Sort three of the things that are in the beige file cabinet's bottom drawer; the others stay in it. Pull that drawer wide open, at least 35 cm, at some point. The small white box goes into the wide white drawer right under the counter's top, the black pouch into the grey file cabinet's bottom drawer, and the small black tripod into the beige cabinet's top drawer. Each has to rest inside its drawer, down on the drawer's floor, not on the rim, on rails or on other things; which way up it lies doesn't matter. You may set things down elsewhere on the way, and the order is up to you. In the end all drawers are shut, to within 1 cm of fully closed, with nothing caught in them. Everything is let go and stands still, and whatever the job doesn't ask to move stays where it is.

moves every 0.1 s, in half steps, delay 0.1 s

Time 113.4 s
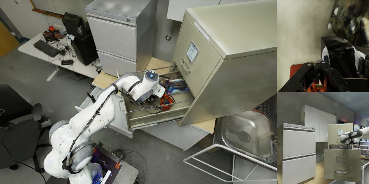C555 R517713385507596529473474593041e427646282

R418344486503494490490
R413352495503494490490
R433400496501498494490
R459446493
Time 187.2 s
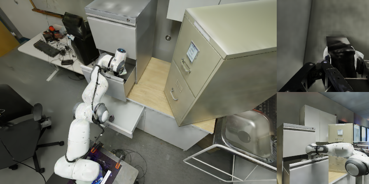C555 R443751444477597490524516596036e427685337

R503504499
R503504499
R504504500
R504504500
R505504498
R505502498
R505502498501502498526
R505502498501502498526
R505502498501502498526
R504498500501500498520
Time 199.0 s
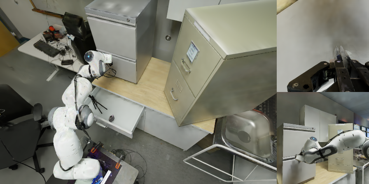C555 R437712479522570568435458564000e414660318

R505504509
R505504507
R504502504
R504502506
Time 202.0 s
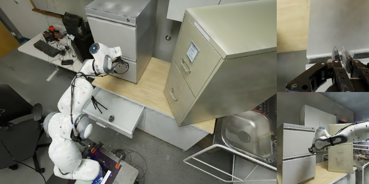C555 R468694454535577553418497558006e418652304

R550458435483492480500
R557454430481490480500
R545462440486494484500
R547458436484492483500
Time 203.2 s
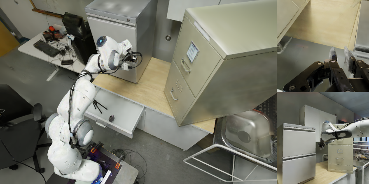C555 R494678436548577542415530543016e421650299

R549458437482492482500
R556452432480490481500
R544460442485494486500
R546458438483494485500
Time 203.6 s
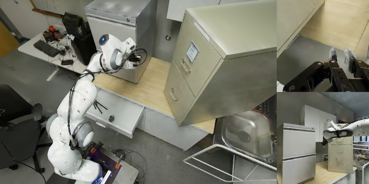C555 R503673430553576539416540536016e422650299

R549456437482492482500
R557450434481492480500
R543460443486494484500
R544458442483494485507
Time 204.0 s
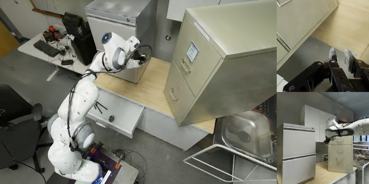C555 R512667424557574535418549529016e423650298

R548456439481492484507
R557450434480492481505
R545458444486494484500
R548458443484494483500
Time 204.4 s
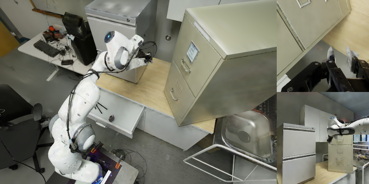C555 R520661418561572532421557522022e425650297

R549458442482494482500
R556452436480494481500
R544460446483496485500
R547458445483494485505
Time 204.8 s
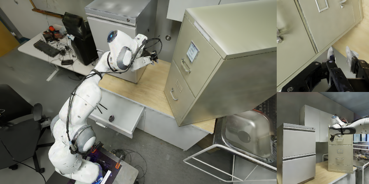C555 R529655411566570529425565514022e426650297

R551454447482494482505
R560450442480494481500
R548460452483496485500
R551458451484496483500
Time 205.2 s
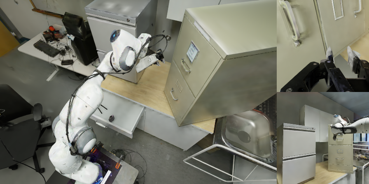C555 R537649404570567526430571505027e427650296

R552458452482496482500
R552456452482494482500
R551458456484494483500
R558450450483494480500
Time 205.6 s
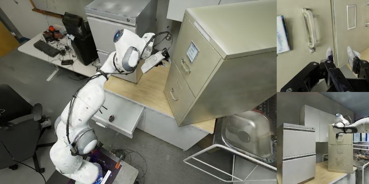C555 R544644398573564523435576496027e429650296

R567442446482492478500
R553454461486494482500
R534468477493498488500
R515482492497500492500
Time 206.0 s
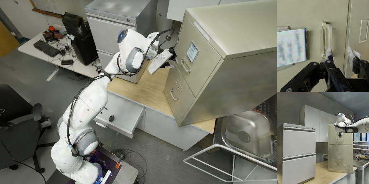C555 R552638391577561520441580487027e431651296

R504488500499500493500
R503488499501500494500
R502488496
R500490496
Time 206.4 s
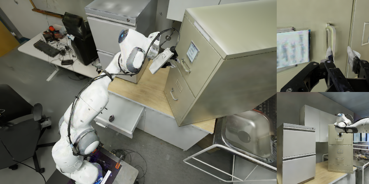C555 R554637391578559520442581486027e432651297

R498494495
R496498496
R493500496
R492502498
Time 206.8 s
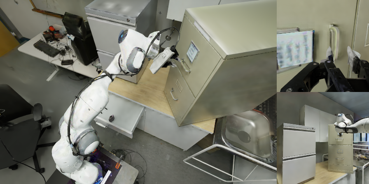C555 R554636391579558520444582486027e432651297

R493504496
R496506496
R496506496
R497506496
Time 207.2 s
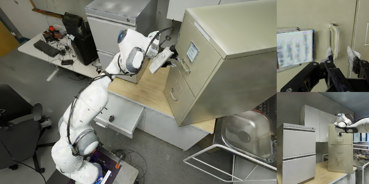C555 R554636391579558520444582487027e431651297

R498504499
hold
hold
hold
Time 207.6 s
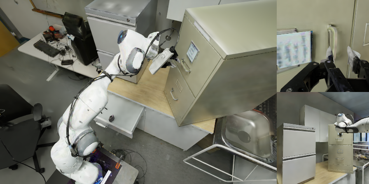C555 R553637391579558520443581487027e431651296

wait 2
R522514506500500500506
R544530510500500500506
R560540514500500500505
R569546518
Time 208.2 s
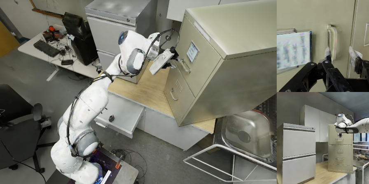C555 R555638391579558520444582487033e431651296

R566542519
R559534520
R548522519
R542514519
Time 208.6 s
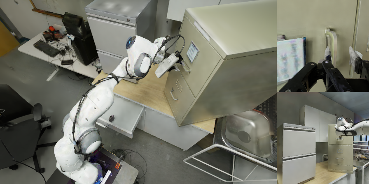C555 R562645392579558519443581488033e434653299

R532504516
R524498514
R521494512498496499467
R519494512498496499467
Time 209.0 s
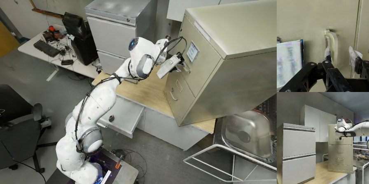C555 R565647393579558519443581488032e436654300

R517494511498496499469
R517498511497496501478
R513506509496498503487
R513506509499500502488
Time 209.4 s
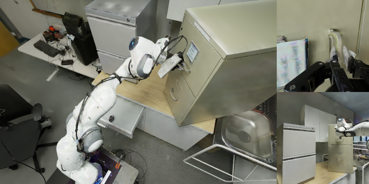C555 R565646393579558520444582487012e436654301

R513506509500500500488
R513506509500500500488
R513506509
R513506509
R513506509
R513506509
R501506507
R491506505
R473506500
R455506496
R426506488
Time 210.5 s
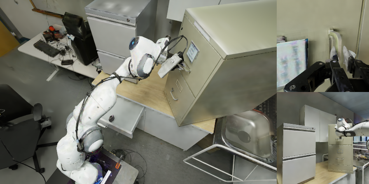C555 R565646393579557520444582487012e436654300

R398506481
R385508479
R366508474501498507490
R356506471502496510490
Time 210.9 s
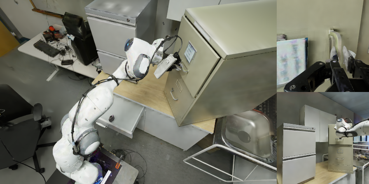C555 R561646392582555518447584487012e432651296

R350506469502496510490
R344506468502496510490
R338506467503496508490
R341506466503496508490
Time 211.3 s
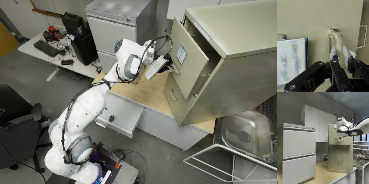C555 R549646389581555518446583487012e426647287

R339506465501496507490
R339506465501496507490
R346508464501498507492
R366508459
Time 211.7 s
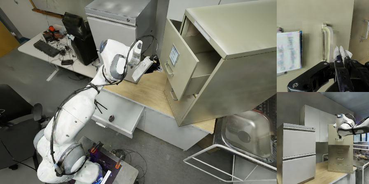C555 R530645387579558520444582485000e420644276

R386506451
R500500500500500500500
R500500500
R516500503
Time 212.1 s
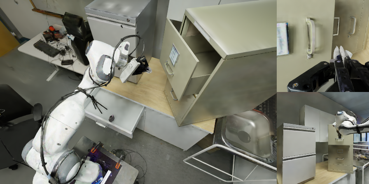C555 R518646385578559521443581485000e416643269

R504496506
R496488507
R497484505
R499484502
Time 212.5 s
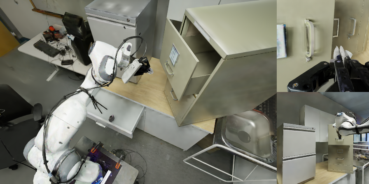C555 R519648385578560520443580484000e417643270

R500488500
R501492498
R503496499
hold
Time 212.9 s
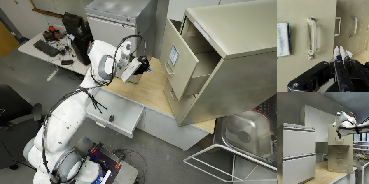C555 R519646386578559521443581485000e417643270

hold
hold
hold
hold
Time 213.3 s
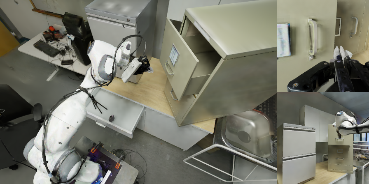C555 R519646386578559521443581485000e417643270

hold
R521494502497500510528
R544484502496502518528
R564476505493502528526
R573470509491504531517
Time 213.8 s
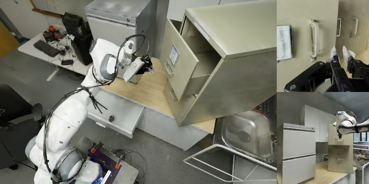C555 R522645385576562521440579485015e418644273

R576472517491504531509
R575478524490502529500
R557486524492502521500
R548502524494502513500
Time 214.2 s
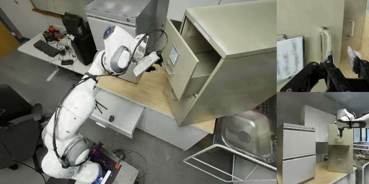C555 R532641384566573518429568483028e424646286

R540516522496500507500
R527518513496500507500
R524522505497500505500
R521520502499500506500
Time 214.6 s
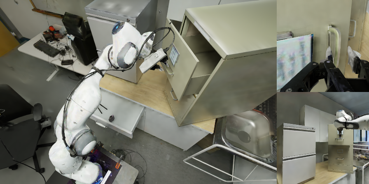C555 R538643388565575516428567482028e428650296

R518522500499500506500
R516516499502498505500
R516516499
R517516502
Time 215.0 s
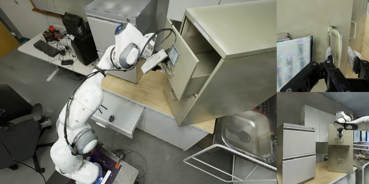C555 R540645388564575514427566482028e429651297

R515516501
R516520503
R519522503
R516522503502498505500
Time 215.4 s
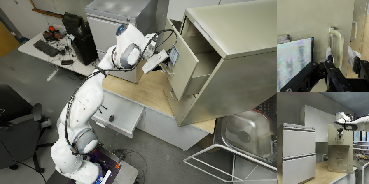C555 R541645388565575514427566482028e430651298

R513518500502498505500
R509514500502498505500
R507510499503498504472
R507508499504496504472
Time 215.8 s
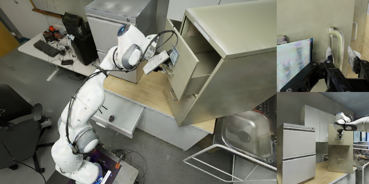C555 R542647388564575514427566482027e430651298

R507508499504496504474
R507508499503498504483
R509504500502498501487
R509504500502500501487
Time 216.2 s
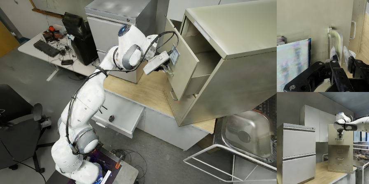C555 R541647389563576515426565482013e430651298

R509504500502500501487
R509504500
R509504500
R509504500
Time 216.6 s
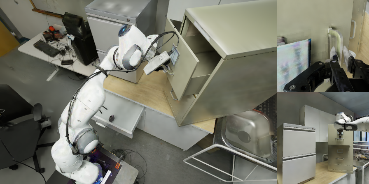C555 R541647389562577516426564482013e430651298

R509504500
R509504500
R509504500
R509504500
R509504500
R509504500
R509504500
R509504500
R509504500
R509504500
R509504500
R509504500
R509504500
R509504500
R504510497
R497514496
R487516494
R478518491
R463518489
R448518483
R426518479
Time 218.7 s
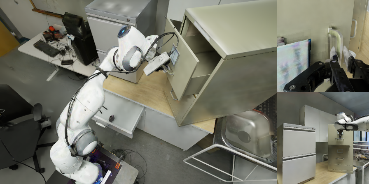C555 R541647389563575517427566481013e429650295

R404518473
R382520469498502508490
R364520464498502508490
R356520462499502511490
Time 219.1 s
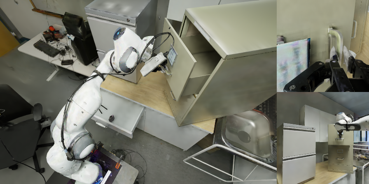C555 R537647388566573517429568482013e426648291

R350518460499502511490
R349518459499502511490
R349518459499502511490
R347518458497502510490
